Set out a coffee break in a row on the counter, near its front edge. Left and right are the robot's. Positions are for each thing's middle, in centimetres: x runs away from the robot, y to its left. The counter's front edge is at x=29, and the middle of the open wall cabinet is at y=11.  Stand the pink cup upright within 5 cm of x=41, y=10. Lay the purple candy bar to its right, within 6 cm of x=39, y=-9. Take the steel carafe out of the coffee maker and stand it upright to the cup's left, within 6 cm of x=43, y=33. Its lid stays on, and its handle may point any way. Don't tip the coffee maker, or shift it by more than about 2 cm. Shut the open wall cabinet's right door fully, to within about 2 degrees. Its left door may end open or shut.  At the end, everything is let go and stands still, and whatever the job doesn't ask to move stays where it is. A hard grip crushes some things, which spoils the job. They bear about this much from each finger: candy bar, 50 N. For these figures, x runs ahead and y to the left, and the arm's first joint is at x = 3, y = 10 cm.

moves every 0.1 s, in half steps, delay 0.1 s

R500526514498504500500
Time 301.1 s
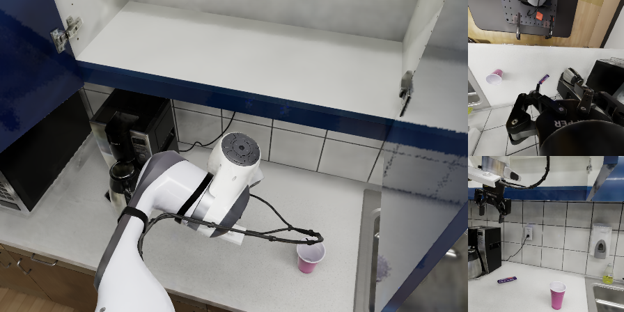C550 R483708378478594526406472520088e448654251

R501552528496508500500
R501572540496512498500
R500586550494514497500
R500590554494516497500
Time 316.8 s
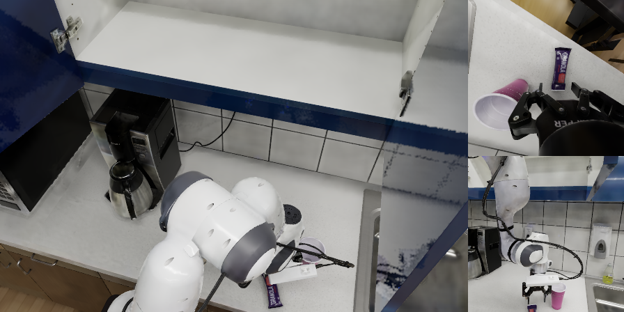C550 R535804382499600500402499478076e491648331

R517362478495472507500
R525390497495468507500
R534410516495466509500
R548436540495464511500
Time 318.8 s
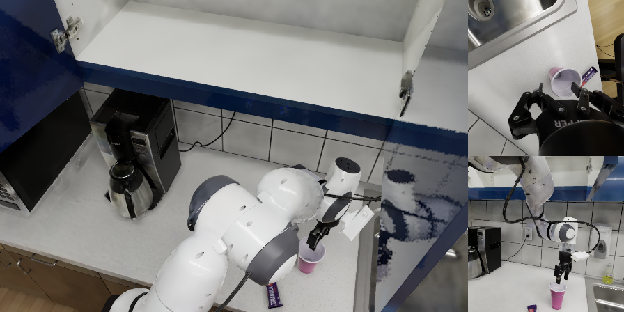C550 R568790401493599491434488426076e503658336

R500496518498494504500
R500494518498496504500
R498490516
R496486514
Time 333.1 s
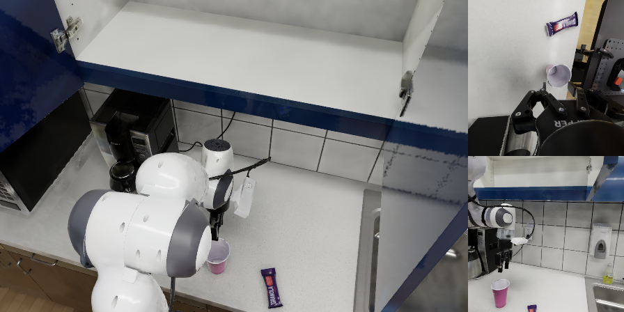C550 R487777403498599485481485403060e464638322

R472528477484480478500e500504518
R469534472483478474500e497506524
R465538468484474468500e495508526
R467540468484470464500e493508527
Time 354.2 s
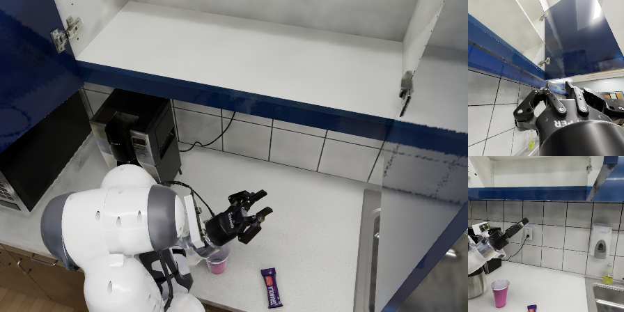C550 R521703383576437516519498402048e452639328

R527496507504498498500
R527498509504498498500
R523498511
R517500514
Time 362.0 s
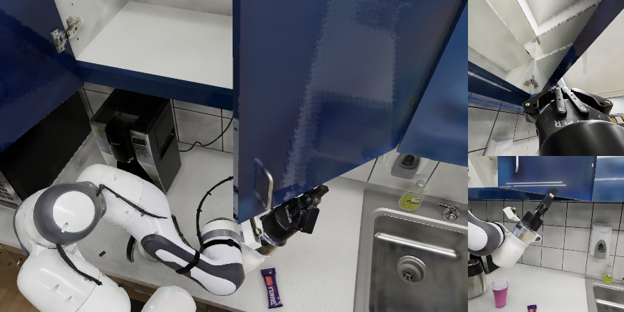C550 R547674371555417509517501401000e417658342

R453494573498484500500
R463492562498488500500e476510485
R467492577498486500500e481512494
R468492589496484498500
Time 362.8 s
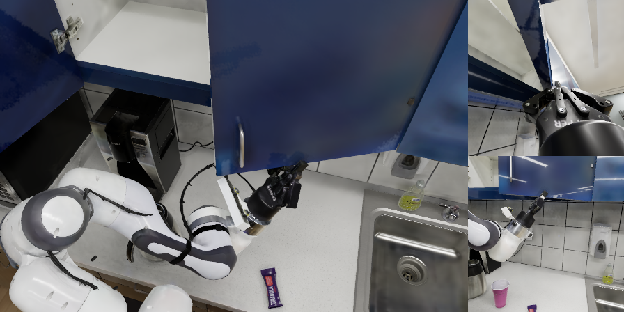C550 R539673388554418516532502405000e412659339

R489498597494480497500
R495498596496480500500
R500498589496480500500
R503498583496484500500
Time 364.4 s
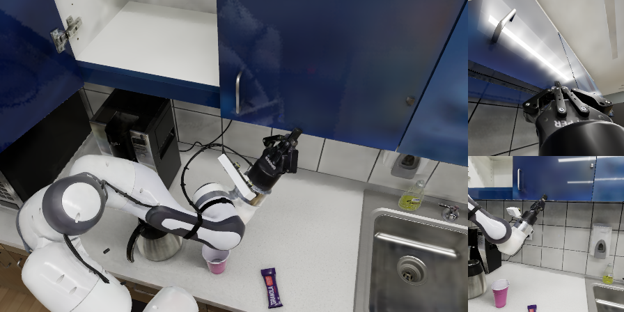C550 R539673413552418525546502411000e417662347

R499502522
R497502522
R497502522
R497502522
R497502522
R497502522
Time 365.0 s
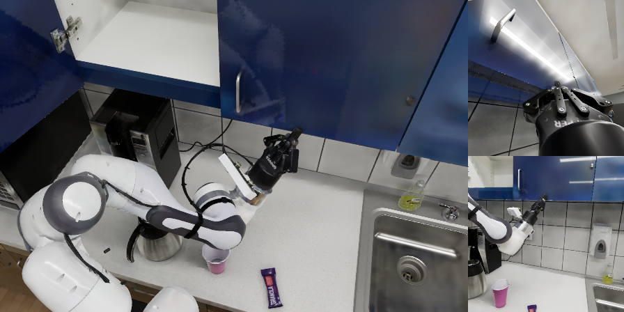C550 R540673413551418525546502411000e417662347

R490516497496498498540
R485528470496498498540
R479538451496496500540
R473534455496496498540
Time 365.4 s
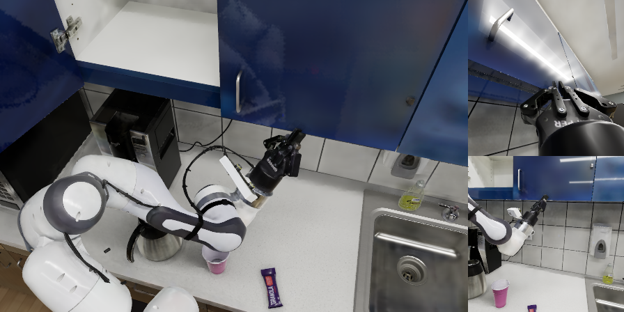C550 R540674411552418526546501411018e417662348

R470528448498498496540
R468520444500498496540
R468516442502498496540
R470512444505500494537
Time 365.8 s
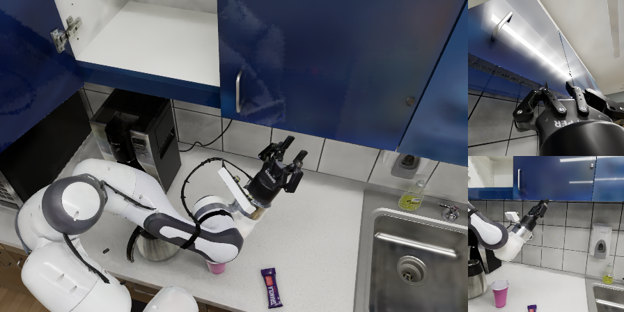C550 R539679406552420529547499412056e416663347

R472510448505500494528
R473508455505500494518
R475506459502500496508
R474504461
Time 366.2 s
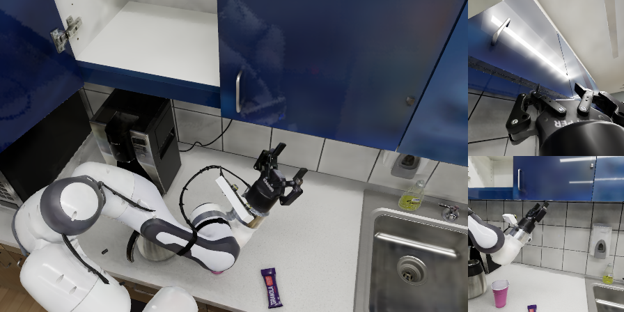C550 R538682402552420528547499412088e415663346

R474502461
R477502459505500494500
R478498463505500494500
R479496469505500494500
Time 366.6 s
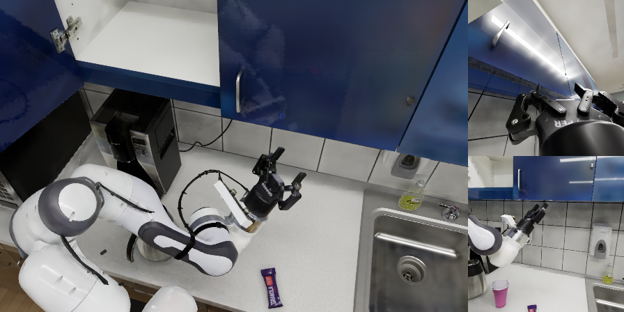C550 R537683400552420529547499412088e414663346

R481494474505500494500
R482494478505500494500
R482494478504500496500
R482494478
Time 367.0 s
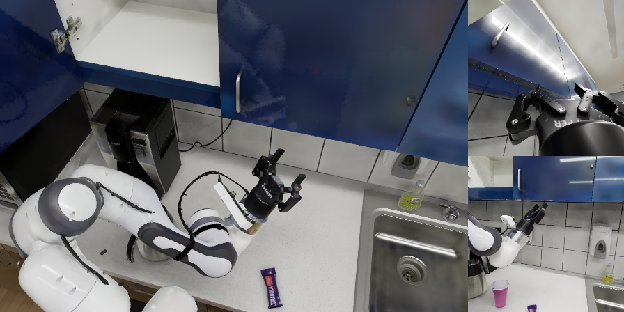C550 R537683399552419528547499412088e414663346

R484496480
R489498487
R495500491
hold
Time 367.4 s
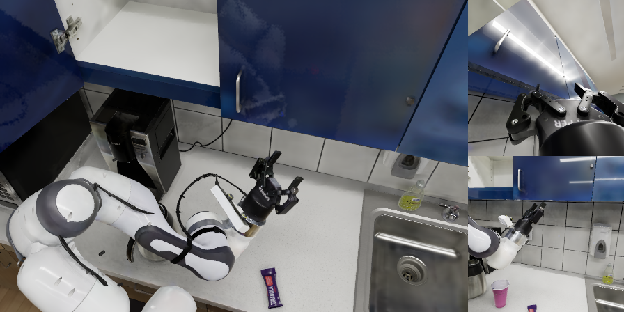C550 R534683397550418527547499412088e413663345

hold
R504500500
R504500500
R504498500
hold
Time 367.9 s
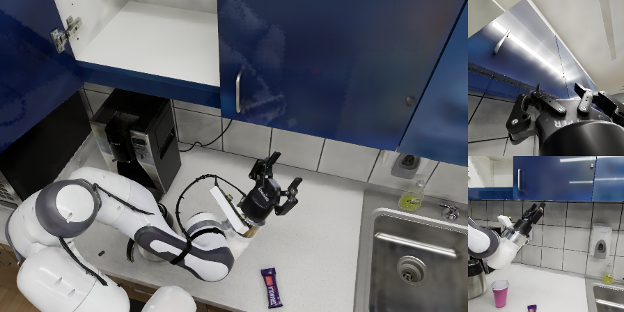C550 R534683396551418527547500412088e413663344

hold
hold
hold
hold
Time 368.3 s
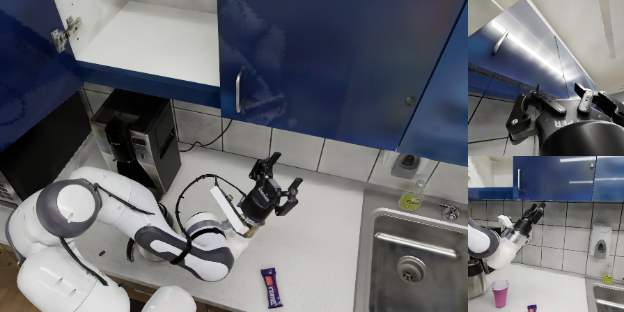C550 R534683396551418527547500412088e414662344

hold
R500500504
R500500504
R500500504
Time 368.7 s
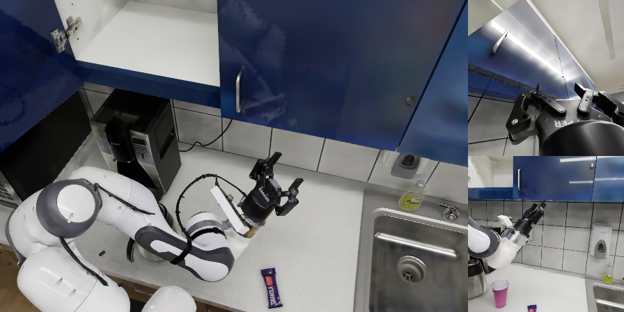C550 R535683396551418527547501412088e414662344

R500500504
hold
hold
hold
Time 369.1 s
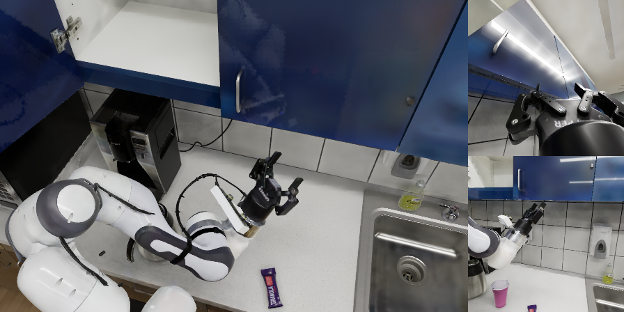C550 R534682396551418527547501412088e414662344

hold
hold
hold
hold
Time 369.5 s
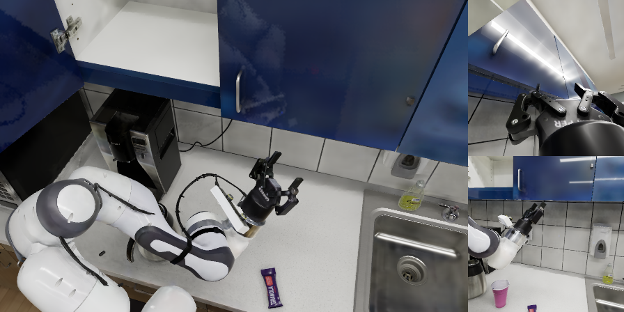C550 R534682396551418527547501412088e414662344

done
